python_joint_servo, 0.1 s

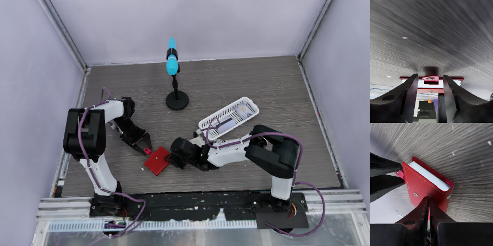R joints 66 105 51 7 14 102, 184 110 31, 48 51 -71, -45 -55 -70, 0. L joints -6 106 60 -56 15 -53, 231 209 16, -22 -24 -94, 75 -66 -1, 36. Camera -196 -2 953, 51 4 -86, -1 -100 -5
right.servo_j([1.157, 1.830, 0.884, 0.126, 0.250, 1.774])
right.gripper.move(0.000)
left.servo_j([-0.108, 1.851, 1.052, -0.973, 0.259, -0.926])
left.gripper.move(0.036)

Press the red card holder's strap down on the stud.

right.servo_j([1.157, 1.834, 0.886, 0.097, 0.254, 1.771])
left.servo_j([-0.114, 1.784, 1.097, -1.042, 0.237, -0.861])
